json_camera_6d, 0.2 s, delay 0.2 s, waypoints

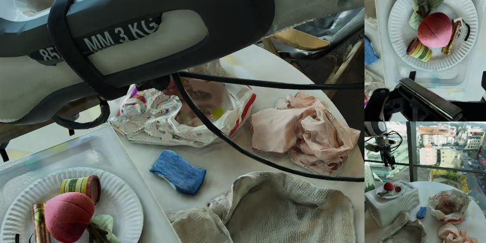R -196 30 642, -6 63 78, -86 36 -36, 87. Camera 846, 0 -67 -74
{"arm": {"position": [-0.196, 0.030, 0.642], "rotation": [0.503, 0.691, -0.519, -0.862, 0.359, -0.357], "gripper": 0.087}}

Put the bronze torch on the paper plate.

{"arm": {"position": [-0.199, 0.029, 0.642], "rotation": [0.497, 0.693, -0.522, -0.866, 0.358, -0.350], "gripper": 0.088}}
